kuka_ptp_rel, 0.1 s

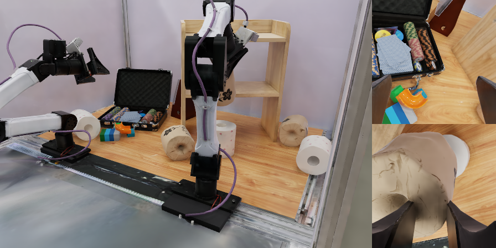R joints 16 75 99 -77 10 41, 271 -237 327, 61 -1 -79, -37 -89 -27, 34. L joints -5 11 36 -33 0 -27, 190 271 280, 99 -10 -14, -3 -89 46, 91. Camera -668 -616 553, 80 45 -38, 49 -87 0

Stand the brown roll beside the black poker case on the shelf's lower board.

R: PTP_REL {A1 -4.29, A2 0.45, A3 0.81, A4 0.39, A5 -2.31, A6 3.31}
R: GRIP(0.0)
